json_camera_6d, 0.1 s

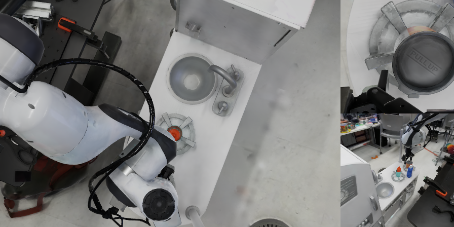R -37 215 1216, -4 7 100, 43 -90 8, 87. Camera 1311, 0 -10 -100
{"arm": {"position": [-0.037, 0.215, 1.216], "rotation": [-0.902, -0.432, -0.006, 0.431, -0.899, 0.078], "gripper": 0.087}}

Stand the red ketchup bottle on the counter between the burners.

{"arm": {"position": [-0.033, 0.160, 1.156], "rotation": [-0.927, -0.371, 0.060, 0.374, -0.926, 0.057], "gripper": 0.087}}
